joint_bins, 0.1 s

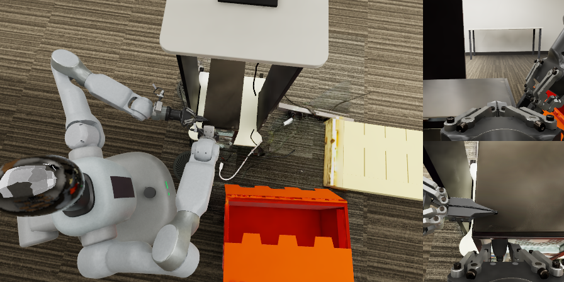R joints 66 86 -96 89 123 -33 -7, 476 199 519, 17 50 -85, 94 -33 -1, 24. L joints 129 -13 -74 -136 -69 -5 -18, 475 235 564, 93 -34 -17, -34 -94 -1, 0. Camera 404 -132 1655, 6 24 -97, 97 -23 0

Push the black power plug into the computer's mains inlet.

128 128 127 128 128 126 127 0 128 128 128 128 128 128 128 0
